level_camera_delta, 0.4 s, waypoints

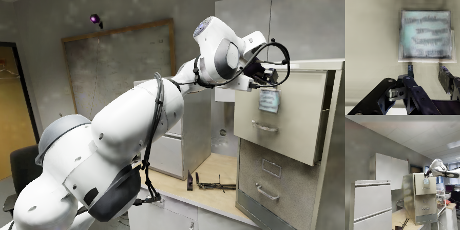R 344 89 700, 76 53 39, -45 -1 89, 42. Camera 789, -1 26 97, 100 5 0

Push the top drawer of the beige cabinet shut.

R541497524501498496499
